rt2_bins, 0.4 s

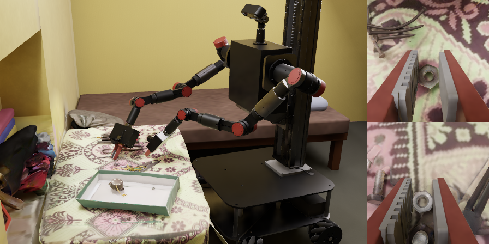R 682 -143 15, 54 29 -79, 47 -88 0, 13. L 519 -113 21, 45 -45 -77, -70 -71 0, 13. Camera 992 1675 855, -32 -88 -34, -94 34 0

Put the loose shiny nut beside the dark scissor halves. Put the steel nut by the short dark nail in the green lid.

0 127 128 138 128 129 128 255 135 162 178 136 138 138 255
